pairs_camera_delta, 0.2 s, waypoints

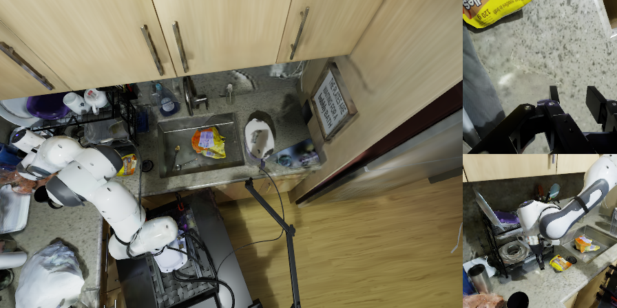R -796 83 1202, 14 45 88, -24 88 -41, 36. Camera 1464, 0 -37 -93

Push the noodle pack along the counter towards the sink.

position x=+27 y=-14 z=+16 rotation rx=+1.7 ry=-2.7 rz=-5.4 grip=+1
